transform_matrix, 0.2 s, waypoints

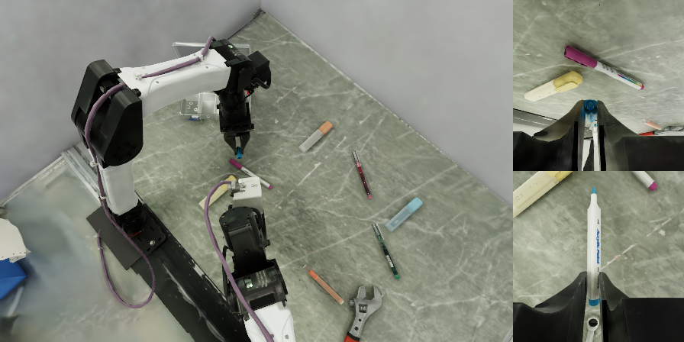R 205 82 90, 39 53 -75, 81 -59 0, 12. L 322 239 78, -13 -17 -98, 79 -61 0, 11. Camera 162 4 748, 21 22 -95, 72 -69 0
right matrix: 0.447 0.806 0.389 0.205 0.607 -0.593 0.529 0.082 0.657 -0.001 -0.754 0.090; gripper: 0.012
left matrix: 0.598 0.791 -0.134 0.322 0.773 -0.612 -0.166 0.239 -0.213 -0.004 -0.977 0.078; gripper: 0.011

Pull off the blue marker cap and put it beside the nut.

right matrix: 0.458 0.789 0.411 0.217 0.588 -0.615 0.525 0.068 0.667 0.001 -0.745 0.091; gripper: 0.000
left matrix: 0.605 0.794 -0.056 0.324 0.787 -0.607 -0.111 0.255 -0.122 0.023 -0.992 0.083; gripper: 0.000
